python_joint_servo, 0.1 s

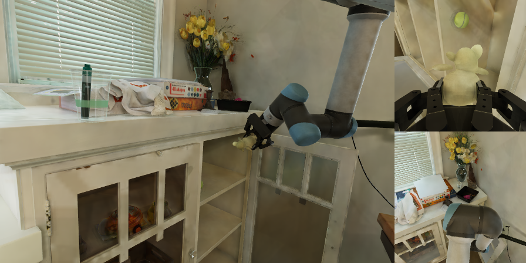R joints -230 -29 111 -216 -84 -115, 549 -411 278, 52 -46 -72, 72 -21 66, 41. Camera 389 492 466, 40 -90 -17, -91 -42 6
arm.servo_j([-4.021, -0.506, 1.941, -3.769, -1.464, -2.015])
arm.gripper.move(0.041)

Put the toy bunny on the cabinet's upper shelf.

arm.servo_j([-4.015, -0.218, 1.763, -3.901, -1.433, -2.016])
arm.gripper.move(0.002)
